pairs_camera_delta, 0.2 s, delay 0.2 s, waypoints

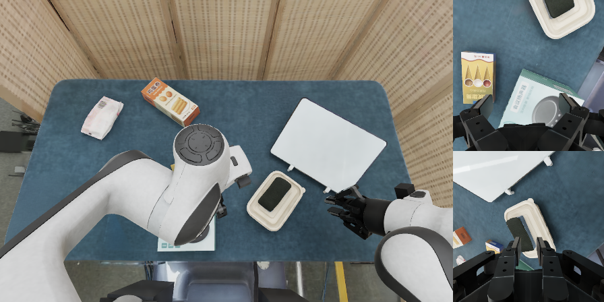R 277 142 621, -40 2 91, 34 93 13, 22. L -39 111 638, -1 37 93, 41 85 -33, 85. Camera 839, 1 -37 -93

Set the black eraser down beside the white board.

R: position x=+11 y=+12 z=+32 rotation rx=+9.4 ry=-11.0 rz=-5.5 grip=+1 | L: position x=+82 y=+3 z=+40 rotation rx=-0.3 ry=-3.6 rz=-9.6
